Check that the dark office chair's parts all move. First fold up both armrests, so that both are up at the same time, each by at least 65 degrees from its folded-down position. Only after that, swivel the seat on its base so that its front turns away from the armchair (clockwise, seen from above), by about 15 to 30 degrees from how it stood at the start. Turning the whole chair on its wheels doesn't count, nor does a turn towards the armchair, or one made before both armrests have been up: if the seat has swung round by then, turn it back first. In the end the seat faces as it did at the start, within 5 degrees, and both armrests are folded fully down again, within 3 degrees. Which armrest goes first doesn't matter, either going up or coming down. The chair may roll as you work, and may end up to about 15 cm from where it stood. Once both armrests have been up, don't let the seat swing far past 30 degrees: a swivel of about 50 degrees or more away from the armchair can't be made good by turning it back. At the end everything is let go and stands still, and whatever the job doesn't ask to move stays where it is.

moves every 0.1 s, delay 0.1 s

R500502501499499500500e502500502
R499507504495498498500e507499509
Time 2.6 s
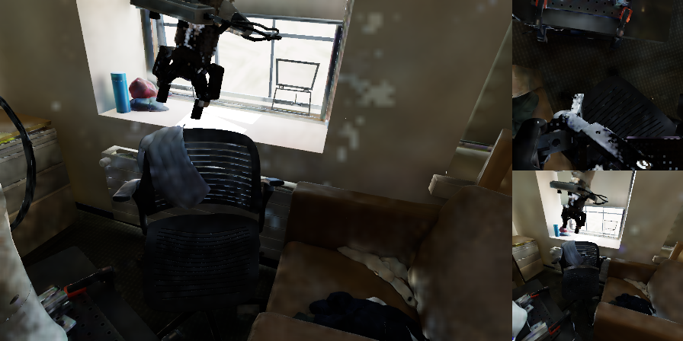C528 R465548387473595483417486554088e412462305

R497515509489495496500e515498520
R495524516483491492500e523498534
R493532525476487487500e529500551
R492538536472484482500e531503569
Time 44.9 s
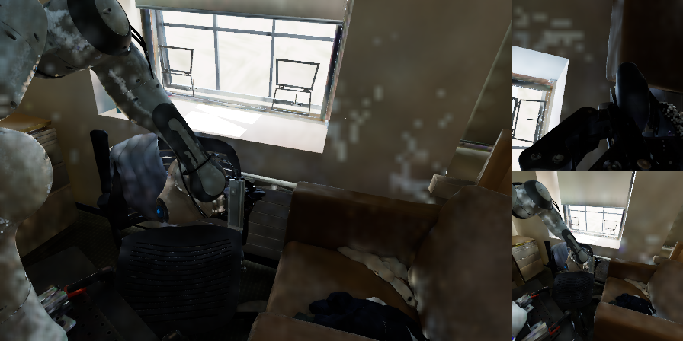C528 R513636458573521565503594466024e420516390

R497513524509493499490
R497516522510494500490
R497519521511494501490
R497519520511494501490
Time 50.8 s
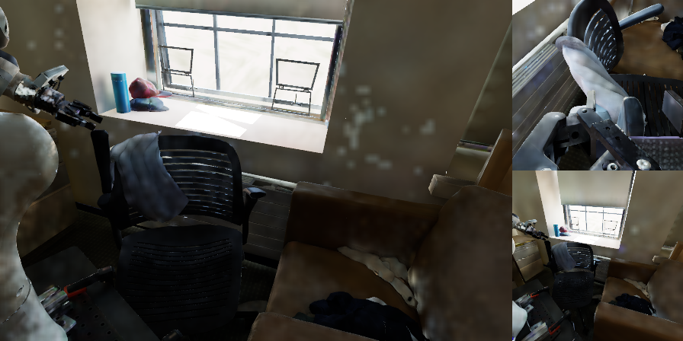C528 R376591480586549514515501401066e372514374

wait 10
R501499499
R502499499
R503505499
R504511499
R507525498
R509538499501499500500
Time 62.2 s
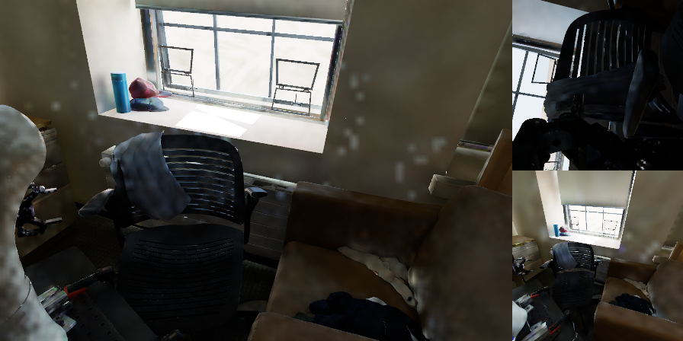C528 R369633425581509558505597477087e347517347

R499502501
R499502501
R499502501
R499502501
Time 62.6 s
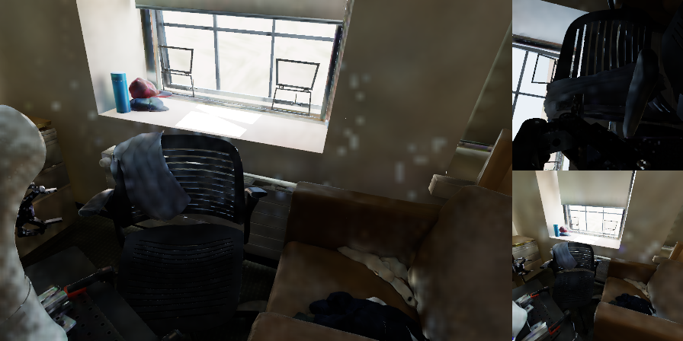C528 R369633425581509558505597477087e347517347

R499502501
R499502501
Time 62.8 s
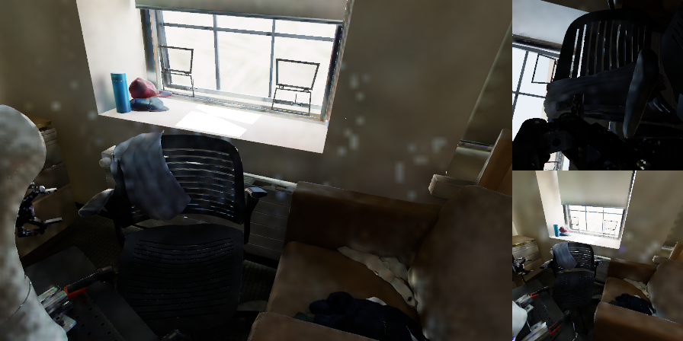C528 R369633425581509558505597477087e347517347

done
